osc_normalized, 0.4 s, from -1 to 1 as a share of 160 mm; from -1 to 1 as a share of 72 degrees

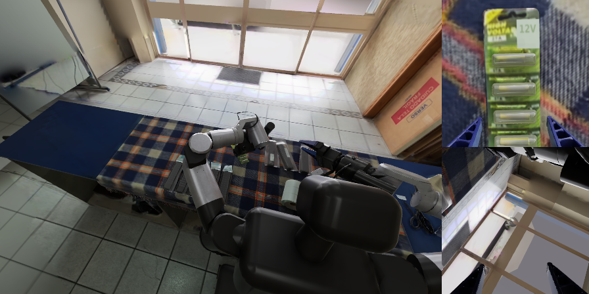R 422 -38 227, 57 75 -34, -11 48 87, 55. L 467 215 19, 28 20 -94, 58 -81 0, 58. Camera -103 195 800, 60 15 -79, 24 -97 0

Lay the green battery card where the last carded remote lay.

[0.000, 0.000, 0.000, 0.000, 0.000, 0.000, -0.08, -0.044, -0.019, 0.234, 0.001, 0.001, 0.000, -0.13]
